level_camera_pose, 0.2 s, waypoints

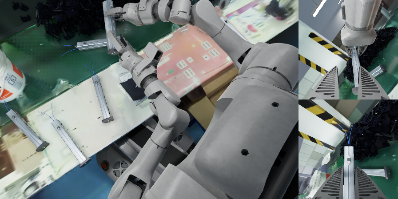R -163 621 625, -80 47 37, 58 77 27, 33. L -125 595 490, -53 11 84, 54 80 24, 63. Base. Camera 834, 0 93 36, 100 0 0
R459655406420547537558577527033 L469649373447511584554580524063 B500500500

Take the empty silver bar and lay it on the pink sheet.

R464660404423553536563571530000 L468649366446512583557578525064
